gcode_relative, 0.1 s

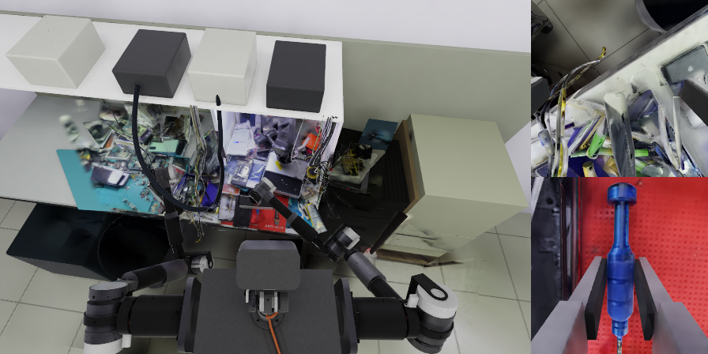R 521 46 27, 34 -2 -94, -6 -100 0, 16. L 464 423 76, -2 0 -100, 66 75 -1, 82. Camera -85 6 1244, 53 0 -84, 1 -100 0

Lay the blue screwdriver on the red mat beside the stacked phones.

T1 G91 G1 X0.2 Y0.2 Z-1.3 A0.0 B0.0 C0.0 S0.7
